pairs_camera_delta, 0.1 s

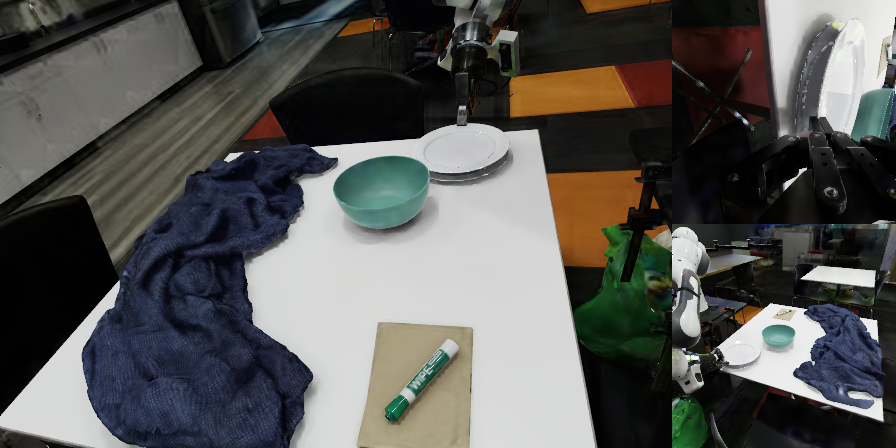R 272 -220 920, -17 96 -23, -40 -28 -87, 4. Camera 465, -22 -78 -59

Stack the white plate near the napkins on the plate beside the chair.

position x=+0 y=+10 z=+1 rotation rx=-1.7 ry=-0.3 rz=+1.0 grip=-4
